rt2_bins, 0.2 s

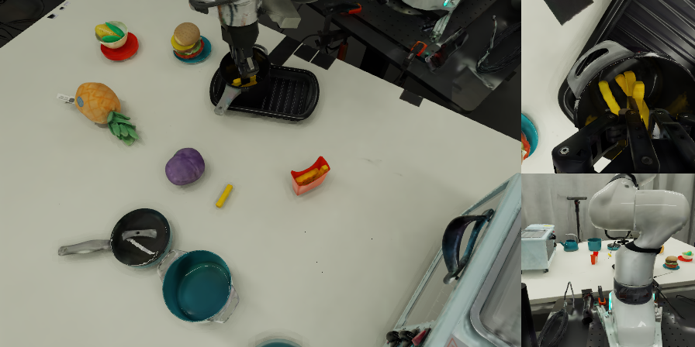R 548 -102 63, 0 2 -100, 34 94 2, 11. Camera 890 335 665, -30 -34 -89, -74 68 -1

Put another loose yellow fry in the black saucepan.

0 128 128 128 128 128 128 255
